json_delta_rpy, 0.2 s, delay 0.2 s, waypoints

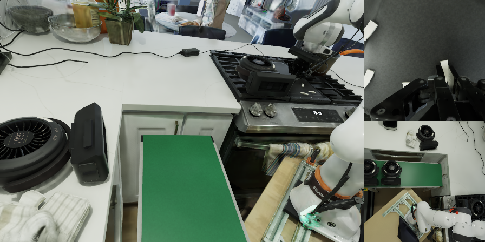R 319 -547 59, 0 0 -100, 97 -23 0, 12. Camera 180 637 486, 44 -64 -63, -74 -66 15

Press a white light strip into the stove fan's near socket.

{"arm": {"position": {"x": -1.2, "y": -3.6, "z": -4.3}, "rotation": {"roll": -0.6, "pitch": 0.1, "yaw": 0.4}, "grip": 0.07}}
